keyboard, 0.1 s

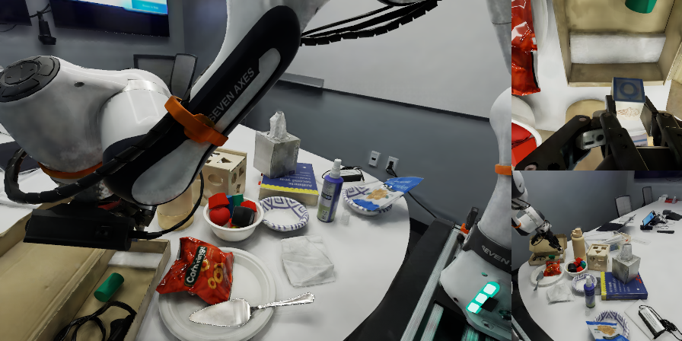R -229 345 425, -1 89 46, -100 -3 2, 29. Camera 446, 3 43 90, 100 -6 0

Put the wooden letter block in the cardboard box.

> x29
